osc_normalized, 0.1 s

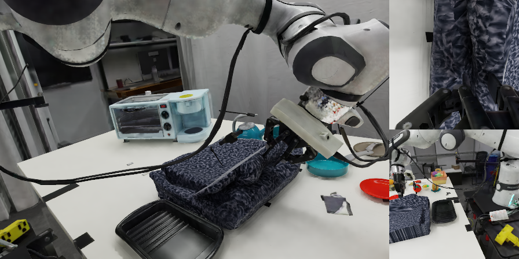R 678 -173 108, -5 63 -77, -6 77 63, 29. Camera 168 -477 394, 63 71 -31, 71 -69 -15

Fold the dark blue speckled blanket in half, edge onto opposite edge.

[0.001, -0.005, 0.008, -0.007, 0.001, 0.000, 0.24]
